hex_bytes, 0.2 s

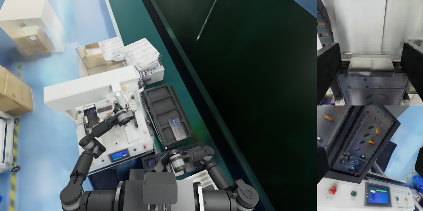R 1 1117 102, -28 94 -18, -60 -32 -73, 86. L -243 1134 443, -5 99 14, -94 0 -35, 57. Camera 1284, 1 89 46, 100 -1 0

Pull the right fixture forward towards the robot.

8008008008008008000008008058078028087FC6C2
